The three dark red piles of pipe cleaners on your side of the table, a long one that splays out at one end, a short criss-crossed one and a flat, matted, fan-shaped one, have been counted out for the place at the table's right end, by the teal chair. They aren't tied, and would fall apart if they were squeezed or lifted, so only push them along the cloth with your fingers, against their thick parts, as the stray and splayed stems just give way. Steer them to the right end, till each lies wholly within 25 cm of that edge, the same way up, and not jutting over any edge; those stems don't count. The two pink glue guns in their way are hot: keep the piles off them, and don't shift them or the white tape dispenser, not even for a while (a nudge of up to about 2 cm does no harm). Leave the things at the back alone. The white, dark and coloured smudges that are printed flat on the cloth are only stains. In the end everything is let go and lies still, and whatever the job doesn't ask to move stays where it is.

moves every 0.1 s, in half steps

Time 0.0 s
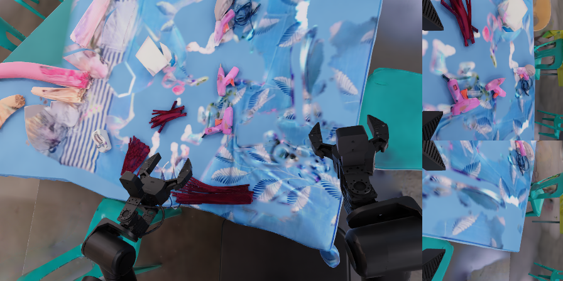C563 R511685298494561579600502506108e519676178 L390685283515558580598503479108e358670158

L495504493498506504494
L489506487493512507494
L478512474489522513482
L473510469488528517484e400450513
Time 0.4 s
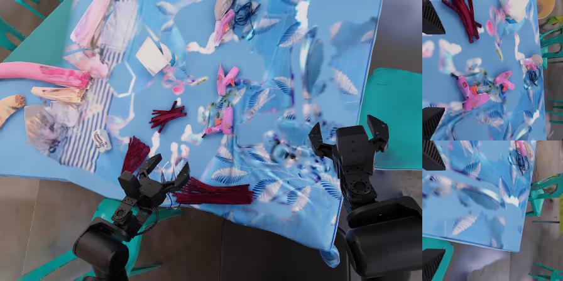C563 R511685298494561579600502506108e519676178 L388686279522563574594507467097e350666159

L462516460484534523472e380424515
L454522457479540526478
L454522455479540526469
L454522453479540526478
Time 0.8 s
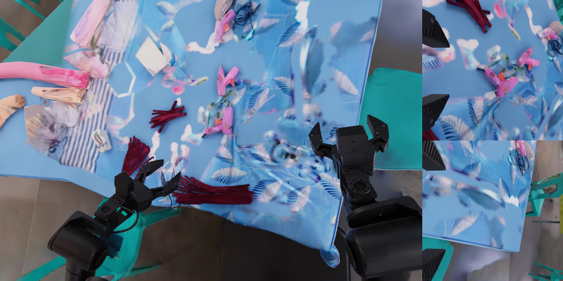C563 R511685298494561579600502506108e519676178 L381690270529577557578515440065e327648162

L456524452479540526469e418380518
L456526452479540526478
L457528450477542526469
L459530450478542524478
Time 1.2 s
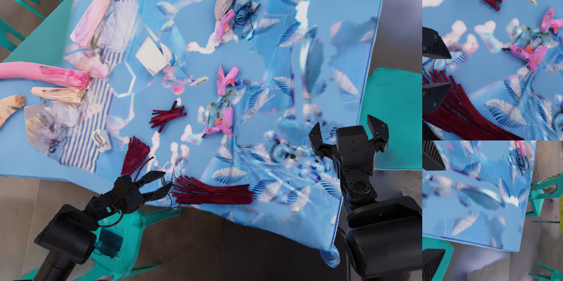C563 R511685298494561579600502506108e519676178 L373695261528589536553517417032e315627167

L460532452478542524474
L460536452478542524483
L464540456478542524490
L466544457478540524500
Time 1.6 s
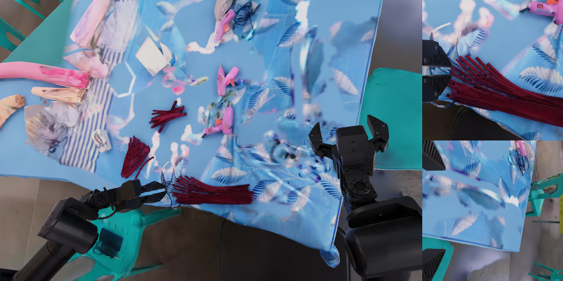C563 R511685298494561579600502506108e519676178 L365702252520597514523510403012e311616175

L473540463480536522500
L479536468482532518500
L486526479489522513500
L489520485491514507500
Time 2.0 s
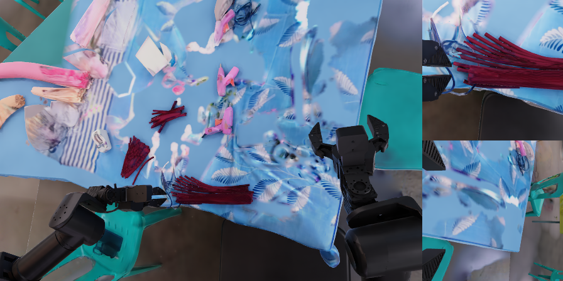C563 R511685298494561579600502506108e519676178 L361708246510600502503501400012e309613183

L495510491496508504500
L498504498
hold
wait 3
L502520498499500506500
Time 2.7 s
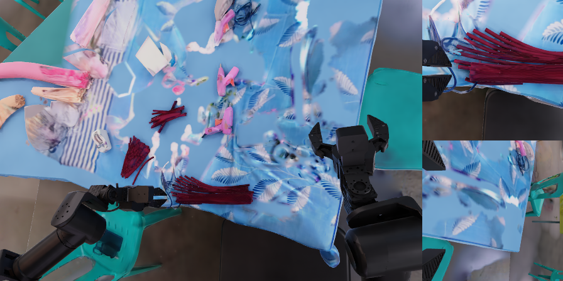C563 R511685298494561579600502506108e519676178 L361710246508600500501500400012e309613185

L504540498499500512500
L509542495499502508500
L509538495
L520524496
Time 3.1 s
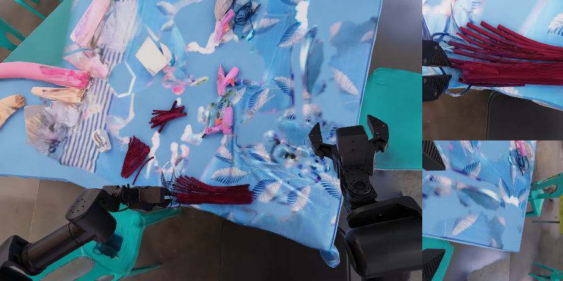C563 R511685298494561579600502506108e519676178 L363717246503600500500500400012e310613194

L536510497
L544500500
L540498502
L542498502
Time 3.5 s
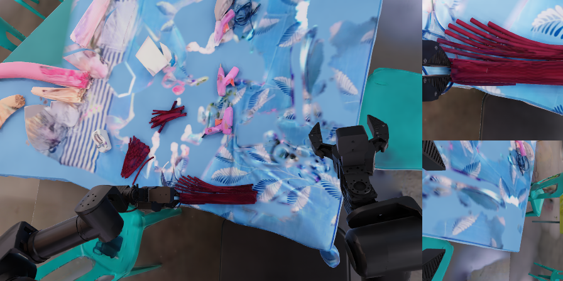C563 R511685298494561579600502506108e519676178 L371718245503600500501500400012e311614204

L548498503
L558498505
L568496508
L560496506
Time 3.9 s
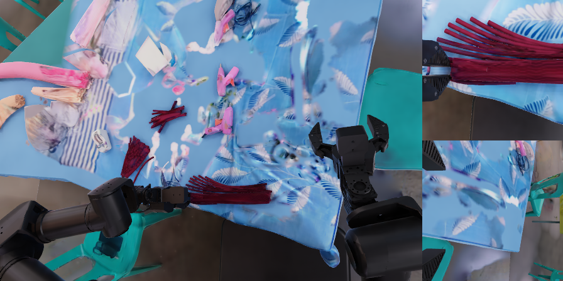C563 R511685298494561579600502506108e519676178 L383718245503600500501500400012e316614218

L548498506
L532500505
L524500506
L510500505
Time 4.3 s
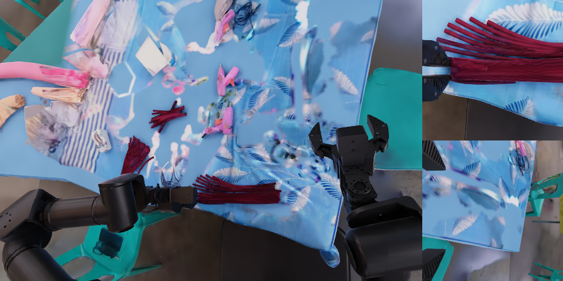C563 R511685298494561579600502506108e519676178 L389718245503600500500500400012e320615226

L504500504
hold
hold
L512500503
L526500504
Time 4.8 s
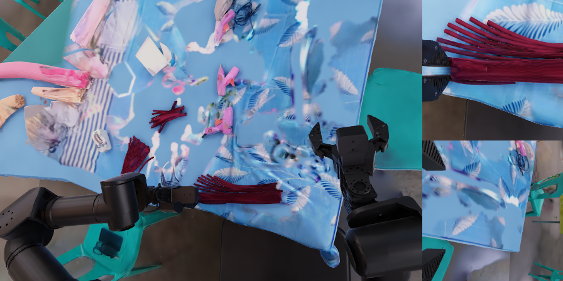C563 R511685298494561579600502506108e519676178 L391718245503600500500500400012e322616228

L550500507
L564500508
L571498511
L569500511e561510560
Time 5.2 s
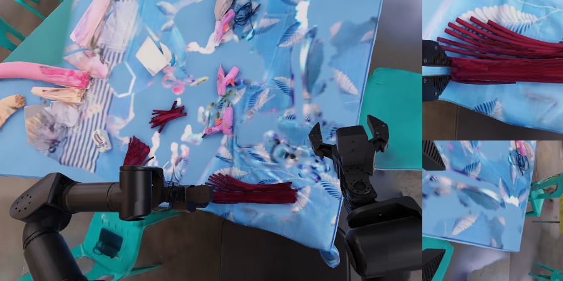C563 R511685298494561579600502506108e519676178 L403718246503600500500500400012e332621239

L569500511e563500558
L565498516
L555498513
L547500508
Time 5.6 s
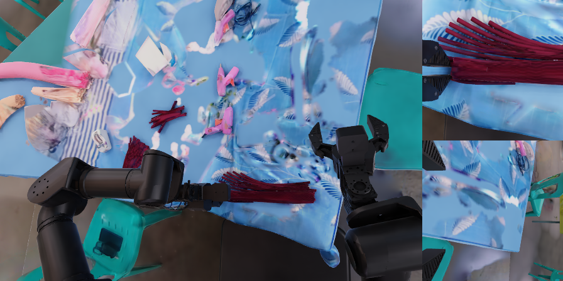C563 R511685298494561579600502506108e519676178 L415718247503600500500500400012e343622248

L532502505e536476527
L524502504e528464525
L503500508
L499500506
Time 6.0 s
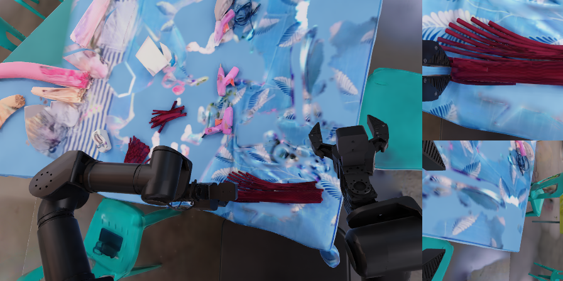C563 R511685298494561579600502506108e518676178 L419718248503600500500500400012e348618252

hold
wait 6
R491502491496500500500 L492490499
R484504482494500499500 L482482500
R467504471492500501500 L466458501500502500506
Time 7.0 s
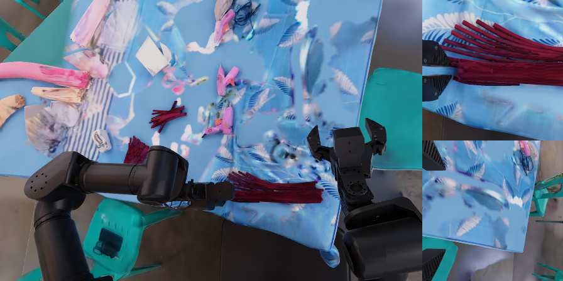C563 R509686295495564577600502505108e517676179 L416715248503600500500500400012e345616250

R458510458486502501500 L455440504500506500506e459432482
R449512449482502500495e525494514 L426440523502508500513e432420455
R452516437478504498495e531492517 L392450536504510502510
R441520424474502498493 L374472540502508502515
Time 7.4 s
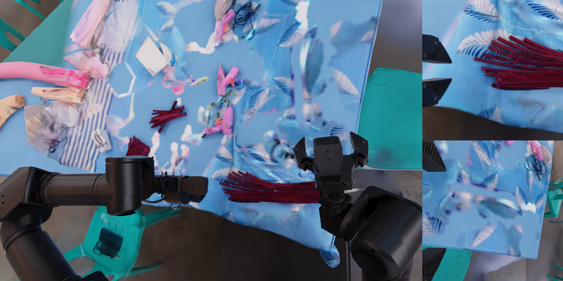C563 R501688287496571570600502503105e520675181 L400705254503600501494501400024e331604239

R431522417472502499495 L376490539500508502511
R423522416470502501495 L368500538498508502516
R420524416472500501500e667434516 L366502538498508502511
R434534415472496495495e704392553 L368504542498506502516
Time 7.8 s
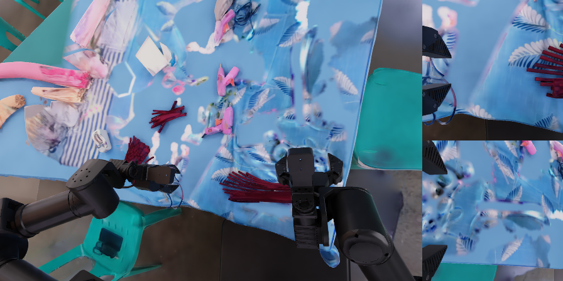C563 R487691273496582558600505500099e534669185 L374704263502600501486501401041e315604217

R439528420474496494500e675364601 L371504546498506502511
R443526422475498492495e622356634 L373502550500506502516
R449526425477500492500e568358651 L373502550500506500511
R449530423474502494495e525366657 L371500552500506500515
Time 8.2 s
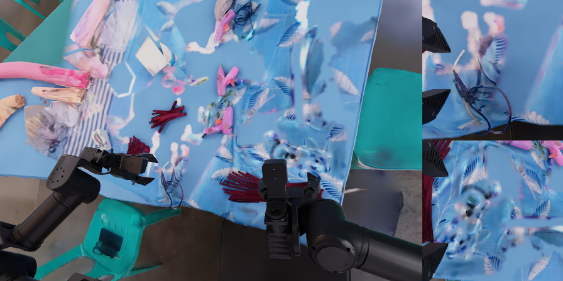C563 R474695261495589545600505500095e554648205 L349704272501600499479500402057e311612203

R451536419473502491500e491380656 L368498556502504502511
R453542419473502491500e463404641 L368498556502506502509
R455546423475502492500e440434621 L370500554502506502505
R454548433477500492500e434472586 L365506552500506504500
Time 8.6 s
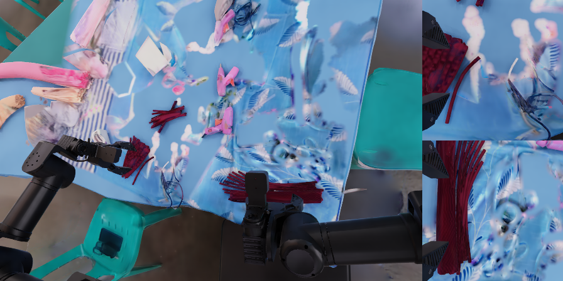C563 R464703246498596528600503497092e548635227 L324704284501600501473501404067e313609209

R453548445480498494500 L365514548498506504500e539442602
R458544454482500498500 L378528539497506506500e550468609
R464540456482500498500 L389538526497504508500
R473528469488502499500e463496527 L423538509498502504500
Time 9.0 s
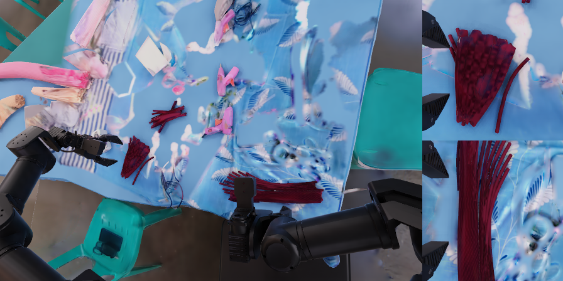C563 R456711237500599516600500496092e538638233 L303709292500600501468501405068e321604228

R480520478492500499500e469482531 L445528507498502504500
R493508493 L472516503
L488508501
hold
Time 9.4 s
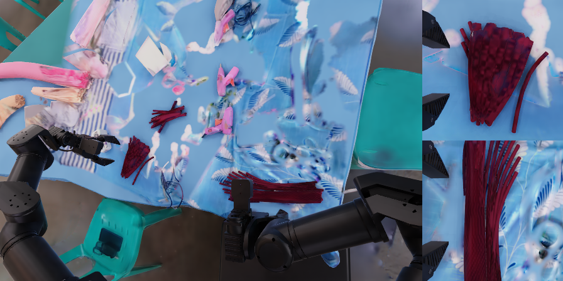C563 R454713235500599514600500497092e534636236 L298711293499600500467500406068e326611235

hold
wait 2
R498520500500504500500 L502520500
R496540502 L502540502
R500546500 L506546499
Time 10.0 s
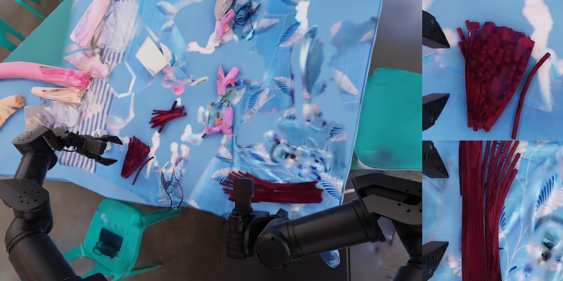C563 R453717236501599514600500495092e533637236 L298716293499600500467500406068e327614236

R502540502e489490513 L505542494
R503524514e488474521 L517524492
R505508531 L527510490e481464484
R502500542502504500500 L541498490
